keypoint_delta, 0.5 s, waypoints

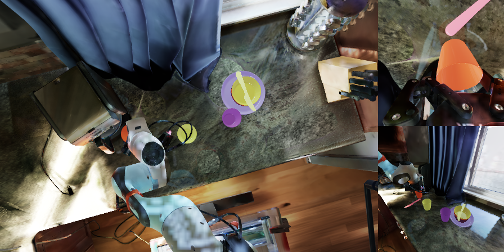R -227 1224 57, -36 90 22, -51 1 -86, 77. Camera 1300, 0 100 7, 100 0 0

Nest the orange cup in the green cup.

R498489505480501464521499534
